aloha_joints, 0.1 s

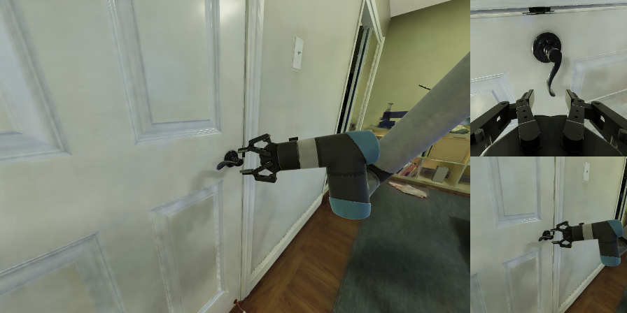R joints -192 -45 110 -228 -61 91, 737 109 160, 92 31 -26, -29 7 -95, 51. Camera 476 447 317, 62 -71 -32, -75 -66 0
[-3.343, -0.791, 1.923, -3.980, -1.062, 1.587, 0.60]

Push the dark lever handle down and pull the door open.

[-3.307, -0.720, 1.799, -3.934, -1.097, 1.600, 0.39]
